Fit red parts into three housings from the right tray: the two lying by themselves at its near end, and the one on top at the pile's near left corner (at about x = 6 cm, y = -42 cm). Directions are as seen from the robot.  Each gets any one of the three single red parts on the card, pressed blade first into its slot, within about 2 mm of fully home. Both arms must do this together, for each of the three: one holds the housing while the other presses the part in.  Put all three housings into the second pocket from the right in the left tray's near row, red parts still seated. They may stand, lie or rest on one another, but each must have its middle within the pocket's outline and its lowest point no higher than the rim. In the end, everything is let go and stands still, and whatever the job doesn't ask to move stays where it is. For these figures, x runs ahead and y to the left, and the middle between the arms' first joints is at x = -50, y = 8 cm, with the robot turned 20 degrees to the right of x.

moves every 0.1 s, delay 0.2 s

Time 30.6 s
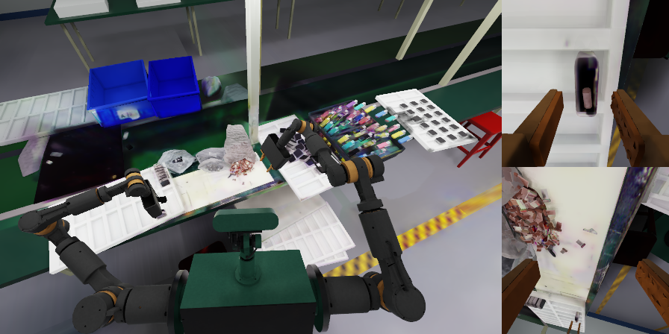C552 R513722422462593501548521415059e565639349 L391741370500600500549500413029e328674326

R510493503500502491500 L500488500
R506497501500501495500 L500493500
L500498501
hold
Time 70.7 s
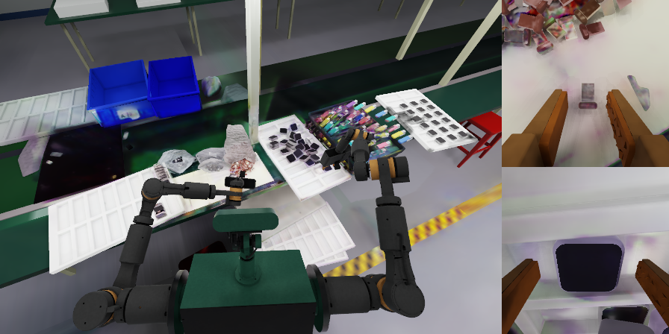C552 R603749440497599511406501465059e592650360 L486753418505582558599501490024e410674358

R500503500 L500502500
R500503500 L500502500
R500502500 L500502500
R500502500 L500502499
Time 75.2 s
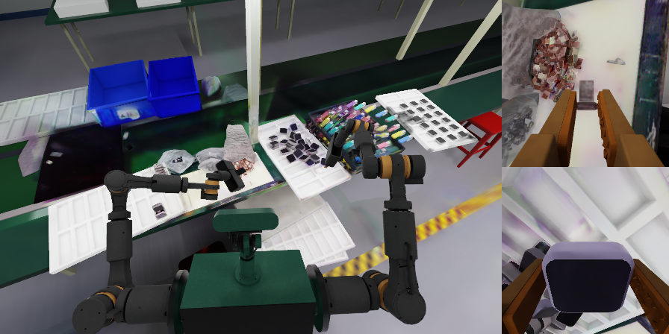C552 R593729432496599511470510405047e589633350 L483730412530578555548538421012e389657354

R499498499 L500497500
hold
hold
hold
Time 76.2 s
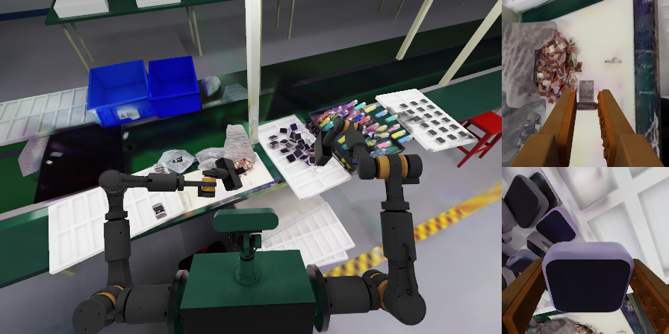C552 R560728435485597521504522402047e580631347 L483727412533578553539540417012e386655353

R401504479507482506490e469500491
R377505468510477508490e462503489
R403504466506482506490e470502489
R466503484501494502490e489501496
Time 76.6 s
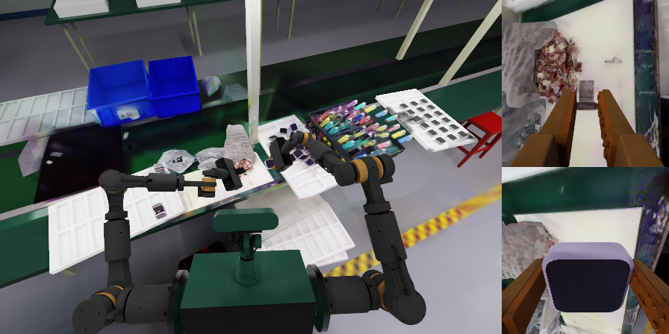C552 R513729427467591526530536412047e566631344 L483727412533578553539540417012e386655353

R494501497
hold
hold
hold
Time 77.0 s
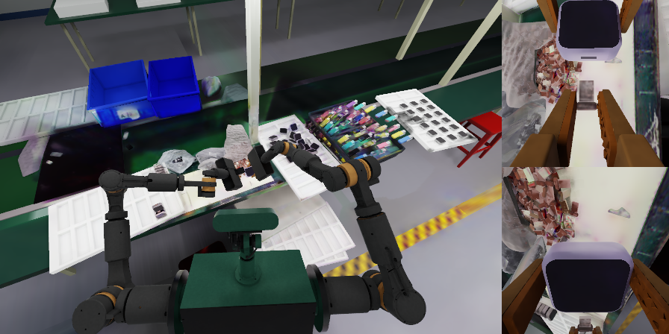C552 R496731419461589525538540417047e559632341 L483727412533578553539540417012e387655353

L503501501e504500500
L510503504e512502501
L511503505499500501490e513503502
L505502502e507502501
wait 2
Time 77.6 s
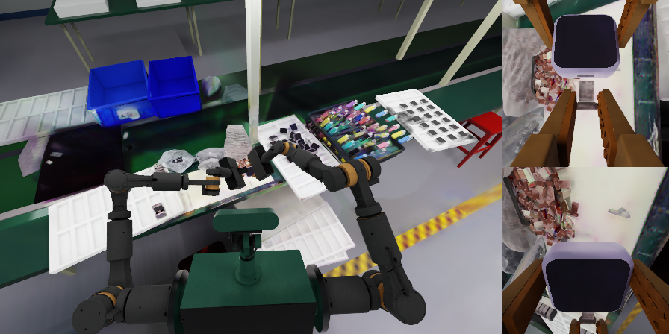C552 R496731419461589525538540417047e559632341 L486728413533578553538540417012e390656353

hold
hold
L500501501
L500501501
L500501501
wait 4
L500501501
hold
L501501501
L501501501
L502501501
L502500502
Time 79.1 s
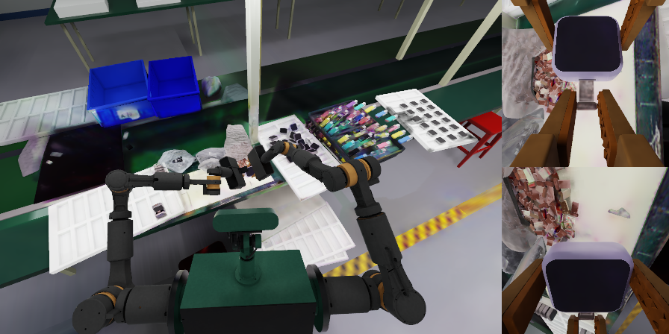C552 R496731419461589525538540417047e559632341 L487728414533578553538540417012e391656354

L502500501
hold
hold
hold
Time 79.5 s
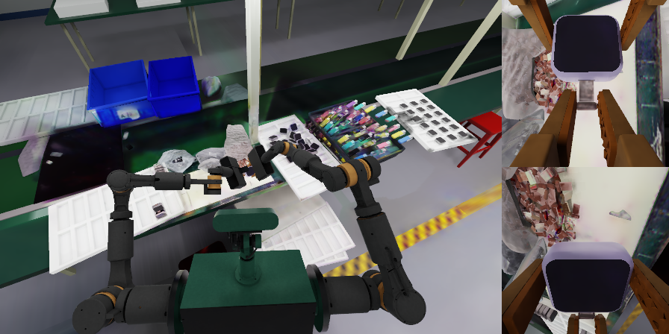C552 R496731420462589525538540417047e559632341 L487728414532579553538540417012e391657354

hold
hold
L501500500
hold
hold
hold
hold
L500500501
L500501502
hold
hold
hold
hold
hold
L501500499
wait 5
L500499499
L501498499
hold
hold
hold
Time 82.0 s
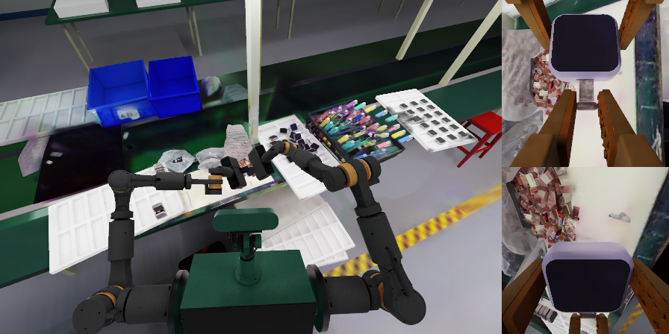C552 R497731420462589526538540417047e559632341 L488729414532579553538540417012e392657354

hold
L499498500
L500496501
L500498501
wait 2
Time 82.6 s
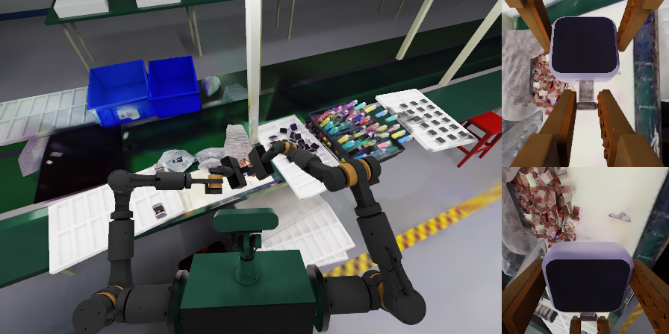C552 R497731420462589526538540417047e559632341 L488728414532579552538539416012e392656354

hold
hold
L499499501
hold
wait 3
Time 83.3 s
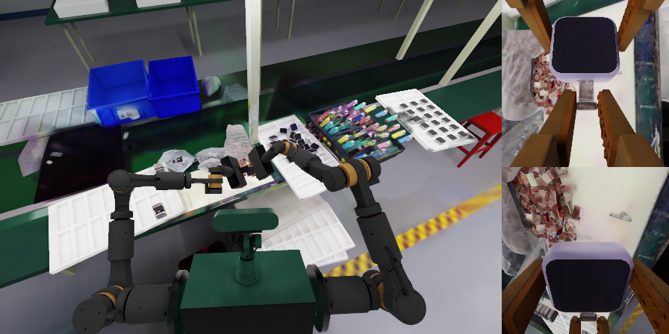C552 R496731420462589526538541417047e559632341 L488728414532579552538539416012e392656354

L500500501
L500499502
L499499502
hold
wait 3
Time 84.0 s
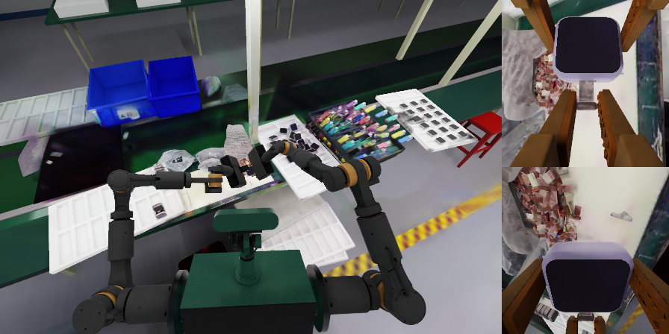C552 R496730420462589526538541417047e559632341 L487728415532579552538540417012e392656354

hold
L501500499
hold
hold
hold
hold
L501501499
L500501498
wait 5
L501500499
L501501498
L501501498
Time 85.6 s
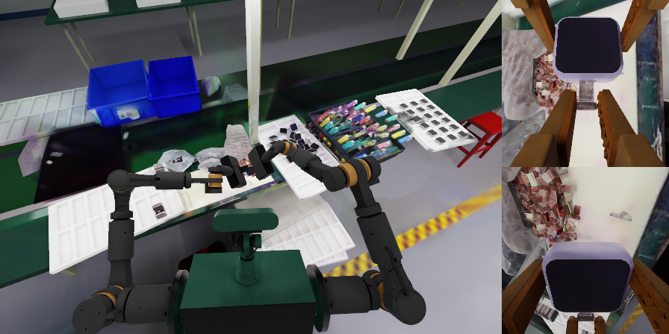C552 R496730420462589526538540417047e559632341 L487728415532579552538540417012e392656354

hold
hold
hold
hold
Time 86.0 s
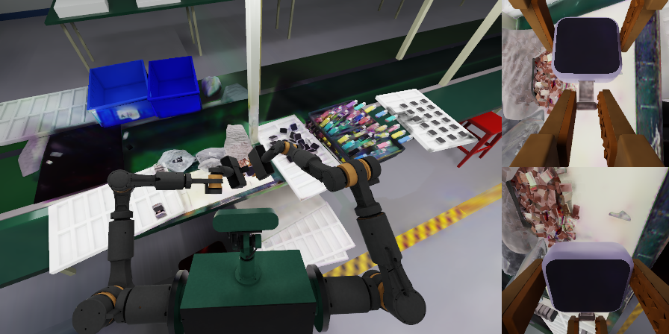C552 R496731420462589525538540417047e559632341 L488728414532579553539540417012e392656354

hold
L500501500
L500502500
L500502499
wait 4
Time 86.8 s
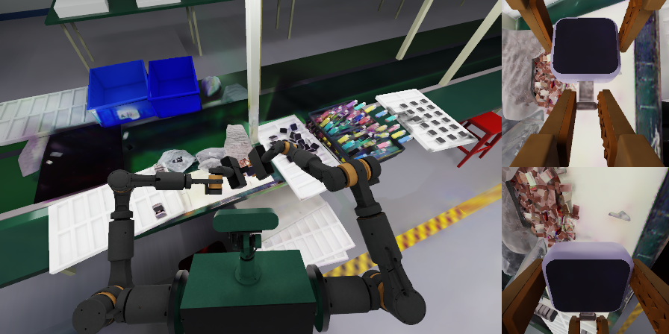C552 R496731420462589525538540417047e559632341 L488728414532579553539540417012e392656354

L500501500
L500502500
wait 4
L499501501
L499502501
hold
hold
hold
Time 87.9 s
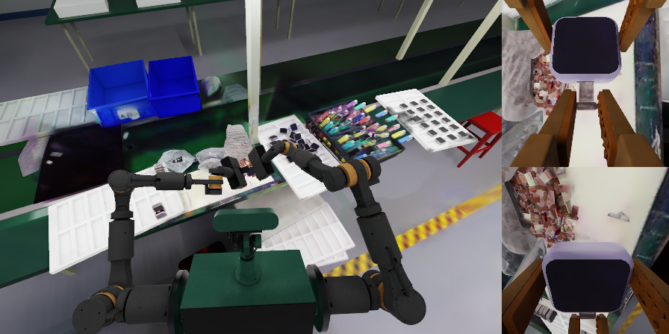C552 R497731419462589525538540417047e559632341 L488728414532579553538540417012e392657354

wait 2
L501500500
L502500501
L502500502
L502501501
L502501501
L502500501
L503500501
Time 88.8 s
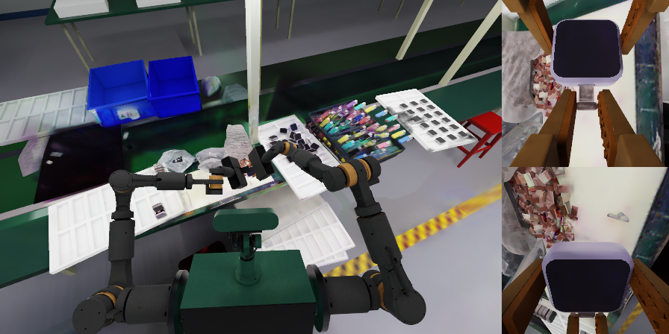C552 R497731419462589525538540417047e559632341 L488729415532578553538540417012e393657354

L503500501
L502500501
hold
hold
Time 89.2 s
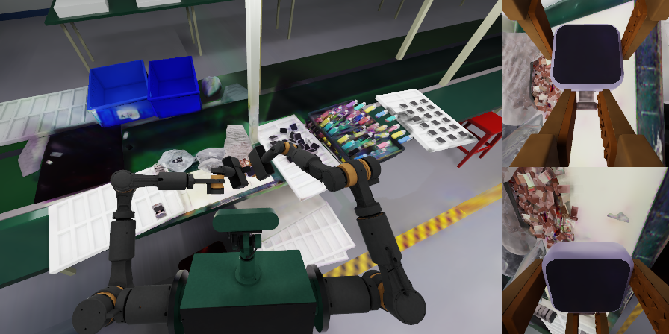C552 R497731420462589525538540417047e559632341 L489729415532579553538540417012e394657354

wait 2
L497499499500500501515
L494498499499499501515
R499502500498497507490 L496499499502505504509
R498504501495494513490 L498499499507513507500
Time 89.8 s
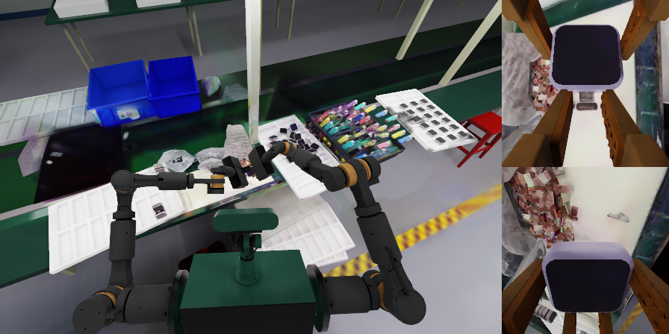C552 R497731420462589525538540417047e560633342 L489729415532579552538540417022e394657354

R499505502493493515490 L496498498508514508500
R499506502493493515490 L494498498507514508500
R498506501493494515490 L496497498507515507500
R498506501494494514490 L496497497507514507500
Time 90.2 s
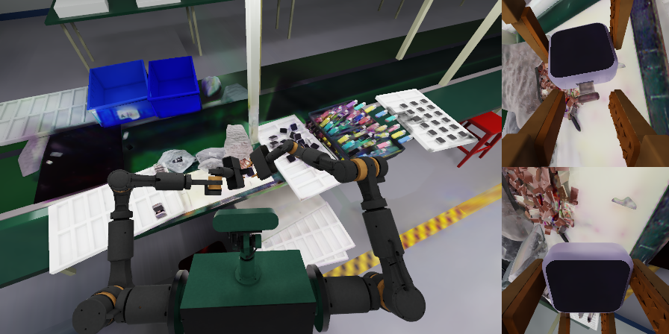C552 R495733420442581512539540417047e572639352 L487728414533578553515551416026e391656353

R498505502494494514490 L497497498507514508480
R497506501493494515490 L499497499507514508480
R497505501494493515490 L501498500507514507489
R497507501494493514490 L502499501507515507500
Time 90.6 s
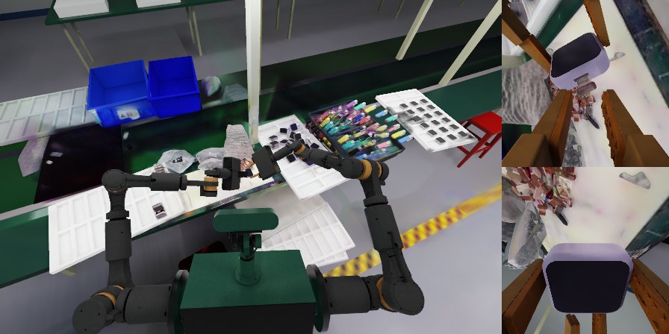C552 R494734420427569499539540417047e581650361 L486727413535577554493559420012e389654353

R496506501493494514490 L502502502507514507500
R496505500494494515490 L503504503507514508500
R498504500497496508490 L504506504504508505500
R500503502 L504506505
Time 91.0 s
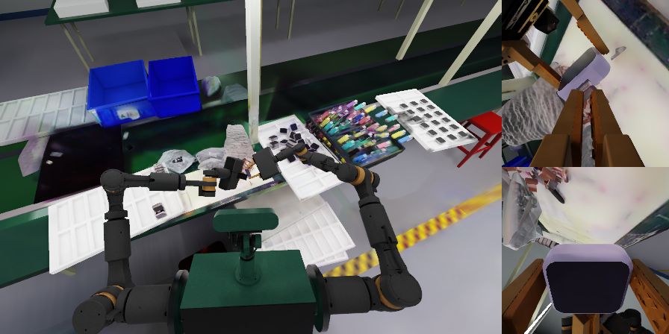C552 R492736419415550484539540417047e585666367 L487728413538575553468565431004e388654352

L503506504
L503506503
L499500499503506504536
L496494495506511507537
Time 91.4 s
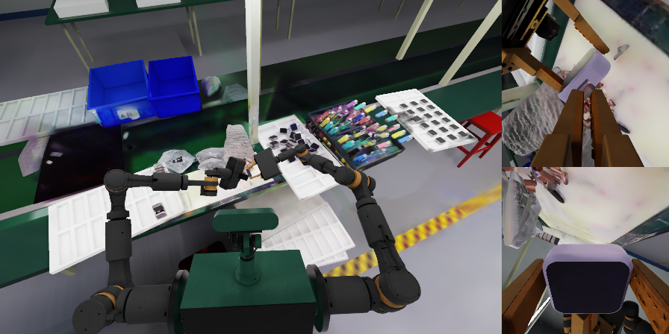C552 R493737421413547482539540417047e585672369 L488730415539575553463566434004e389655353

L497493497504507505527
R499496498 L499495499505508506516
R498491497 L500494500507513509500
R498489497 L500493500508514509500
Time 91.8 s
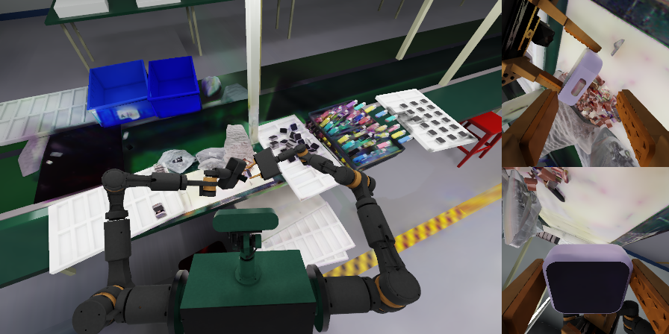C552 R493736420413546482539540417047e585672369 L487729414539575553450565443038e389653352

R497490497 L500494500508514509500
R497490497 L500494501508514510500
R498489497 L500493501508514509500
R498489497 L500493500507513509500
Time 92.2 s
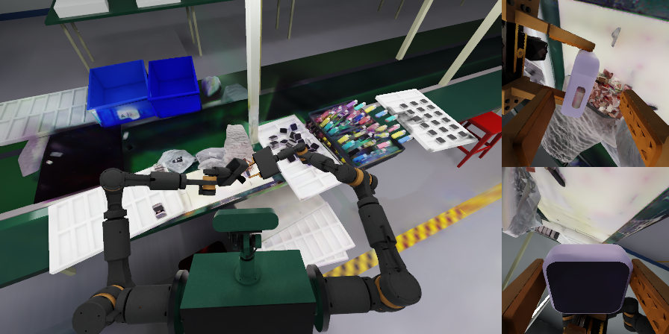C552 R491732418413546481539540417047e585668368 L487726414539575553430561464040e390650351

R498489497 L500493500507513510500
R499493499 L500495500504508505467
R500498500 L500498500501501500467
L500500500500500500477
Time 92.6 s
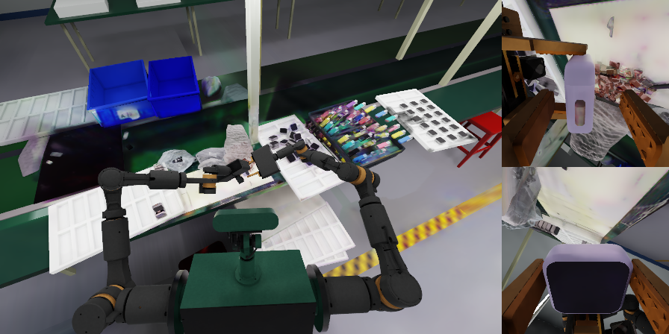C552 R490727417413546481539540417047e585664367 L488724414539576553417553485035e390647350

L500500500500500500488
L500500500500500500493
L500500500500500500493
R500499501500501500523 L501499500500500500493
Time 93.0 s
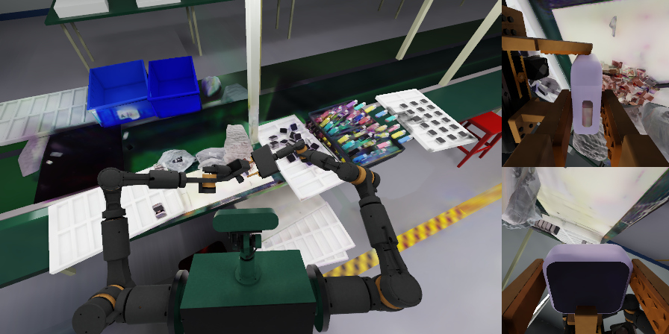C552 R489727416413546481539540417047e585664367 L488723414540575553417554486015e390647349

R501499501500500500523 L500500500
R506496501500500501515
R510493502
R507496501
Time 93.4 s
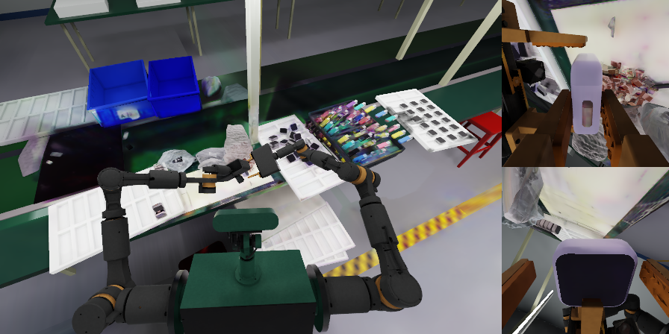C552 R490726417413546482539540417067e586663367 L488723414539575553417554485015e390647349

hold
hold
hold
L497500501500498500490e498501500
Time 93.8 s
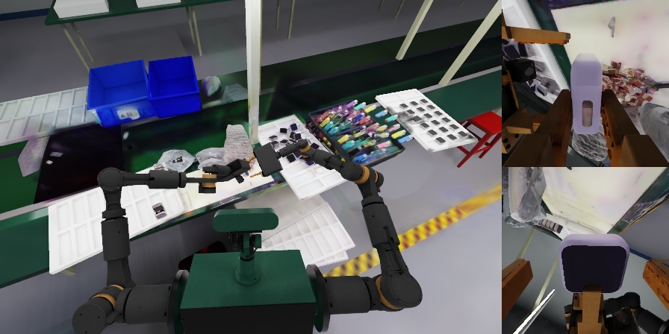C552 R492725418413545482538540417069e587662367 L488723414539575553417554485015e390647349

L489500504497493498490e492505502
L477500506493487496490e482510503
L464501508490482494490e473515504
L452502509487477493490e466520504
L442505507485472493490e461525503
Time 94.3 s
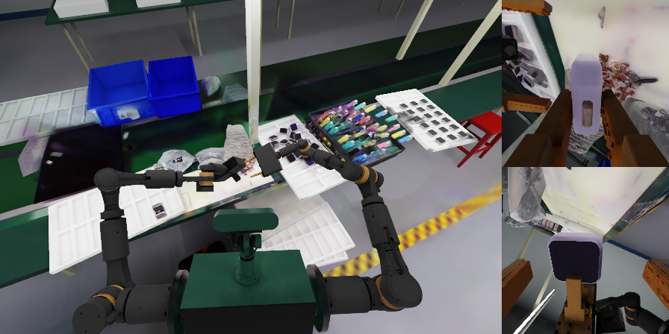C552 R492725418413545482538540417069e587662367 L480723416535577553422555470015e385650350

L432509504484469493490e458528501
L423512499482467493490e454531497
L418514492481465494490e453534493
L415516486481465495490e453535489
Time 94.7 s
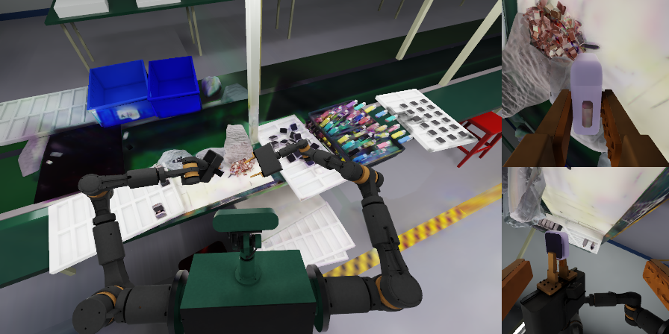C552 R492725418413545482538540417069e587662367 L453726417521586547451551429015e368661350

L416516479481466496490e455535485
L417516473481467498490e458533482
L421515469483469499490e461530479
L429513466485472500490e465527477
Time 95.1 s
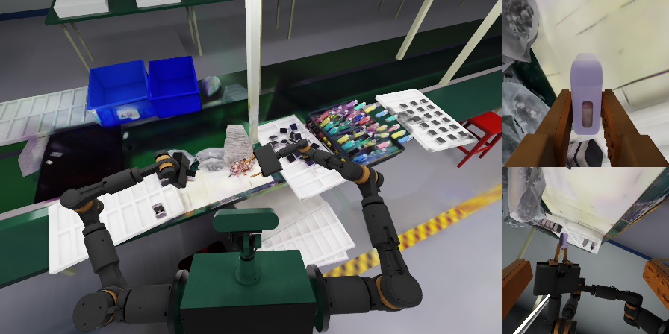C552 R492725418413545482538540417069e587662367 L412733406506597525507525403015e347676343

L439510467487476501490e471522479
L451507472489481501490e478517482
L465505478492486501490e484512486
L480503487495492500490e491508491
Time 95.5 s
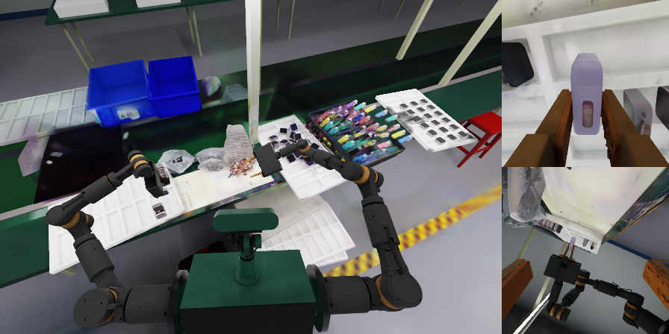C552 R492725418413545482538540417069e587662367 L386737391500600506543506410015e335686335

L493501496e497503497
hold
hold
hold
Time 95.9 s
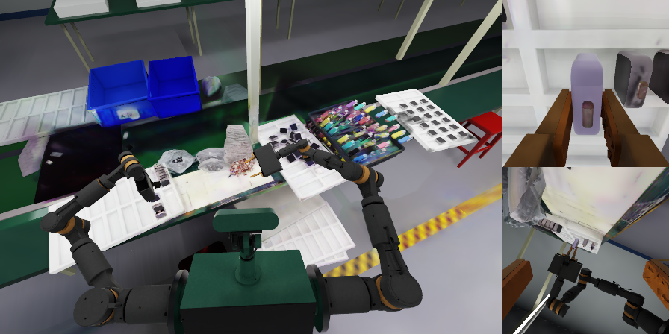C552 R492725418413545482538540417069e587662367 L380738388499600502549502413015e332689332

hold
L500504499
L500508498
L499510499
L499510500
L500510499
L500510499
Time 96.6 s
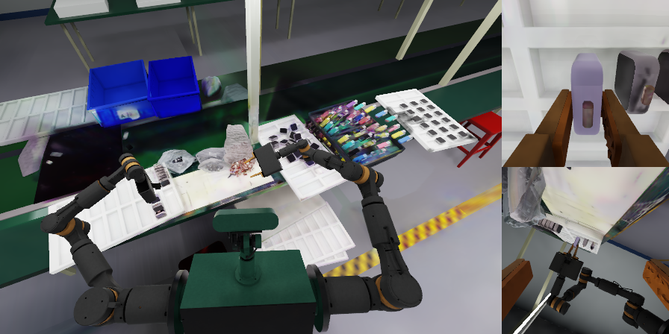C552 R492725418413545482538540417069e587662367 L380741387500600501549501413015e331690331

L500508500
L500506500
L500505500
L500504499
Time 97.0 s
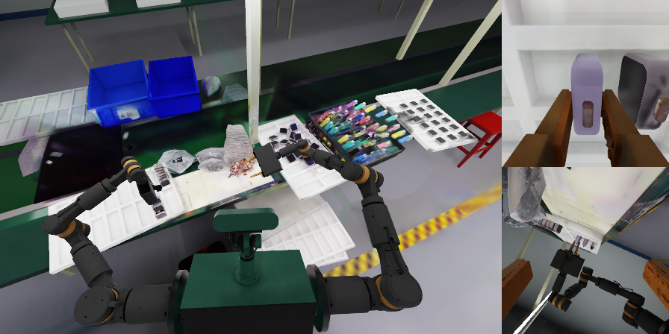C552 R492725418413545482538540417069e587662367 L380744387500600501549501413015e331692331

L500503499
L500503500
L500502500499500500515
L500501500499500500515
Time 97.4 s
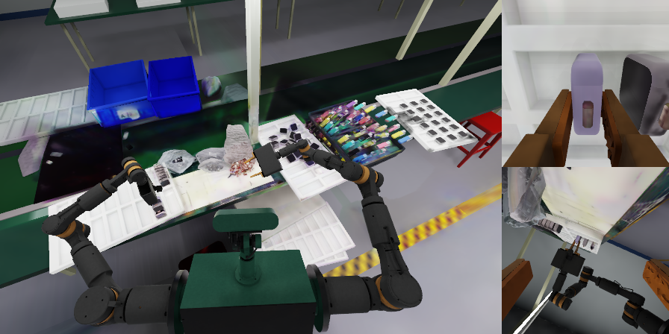C552 R492725418413545482538540417069e587662367 L380745387500600502549502413015e331692331

L500501499500500500509
hold
L500500500
hold
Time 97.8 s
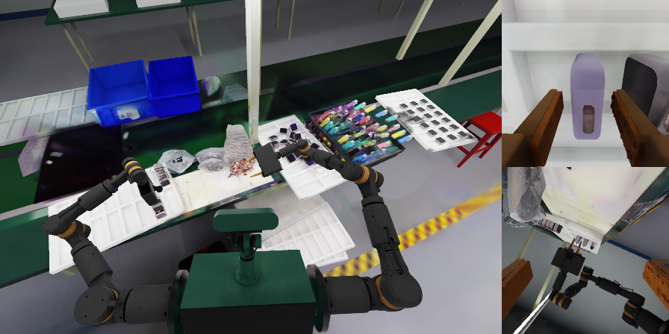C552 R492725418413545482538540417069e587662367 L380746387500600501549501413029e331692331

L500497500
L500494500
L500491500
L500489500
L500488501
L500487501
L500487500
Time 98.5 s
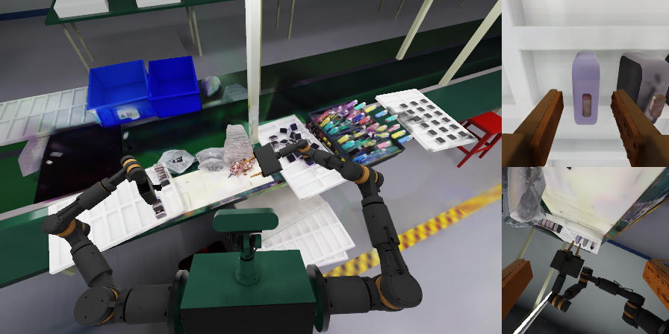C552 R492725418413545482538540417069e587662367 L380742387500600501549501413029e331691331

L500487500
L500488500
L501488501
L501492501
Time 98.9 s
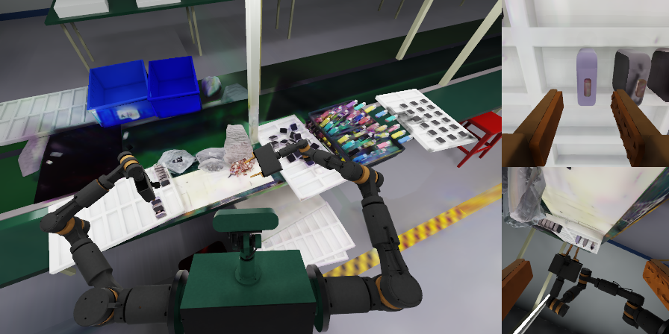C552 R492725418413545482538540417069e587662367 L380736387500600501549501413029e332688332

L500498500
hold
hold
hold
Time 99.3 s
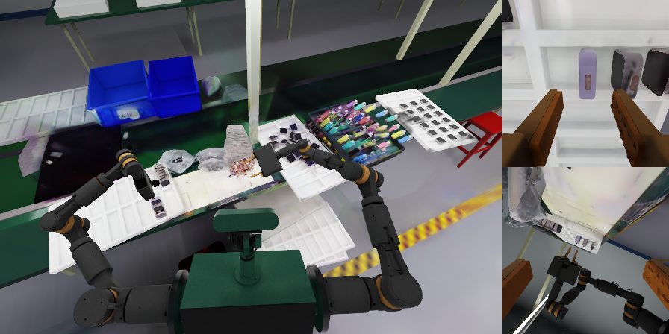C552 R492725418413545482538540417069e587662367 L380735388500600501549501413029e332687332

hold
hold
hold
hold
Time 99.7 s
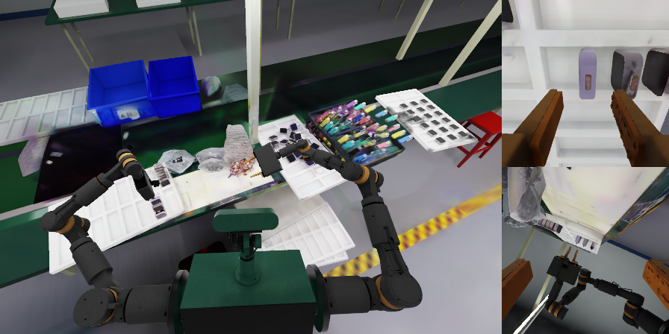C552 R492725418413545482538540417069e587662367 L380734388500600501549501413029e332687332

hold
hold
hold
hold
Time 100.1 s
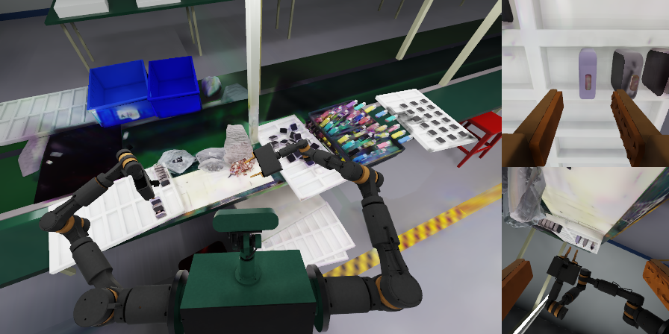C552 R492725418413545482538540417069e587662367 L380734388500600501549501413029e332687332

hold
hold
hold
hold
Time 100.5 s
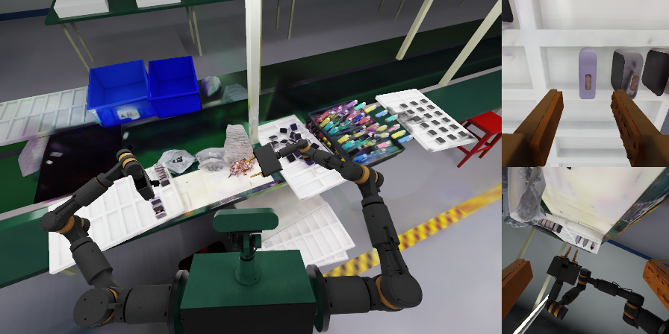C552 R492725418413545482538540417069e587662367 L380734388500600501549501413029e332687332

done
